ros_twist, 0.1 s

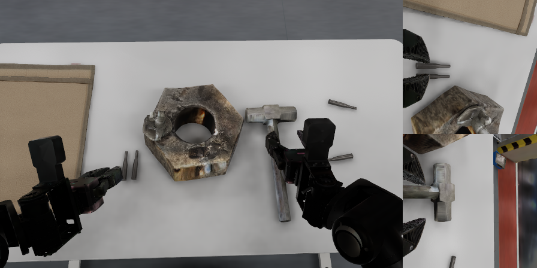R 514 -228 70, 80 1 -60, 1 -100 -1, 54. L 422 177 74, 61 -24 -75, 0 -95 31, 19. Camera 149 -4 864, 42 -3 -91, -2 -100 2

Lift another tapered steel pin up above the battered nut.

right_twist: {linear: {x: -0.002, y: 0.008, z: 0.003}, angular: {x: 0.02, y: 0.01, z: 0.02}}
right_gripper: {position: 0.055}
left_twist: {linear: {x: 0.000, y: -0.001, z: -0.003}, angular: {x: 0.00, y: 0.00, z: 0.00}}
left_gripper: {position: 0.018}
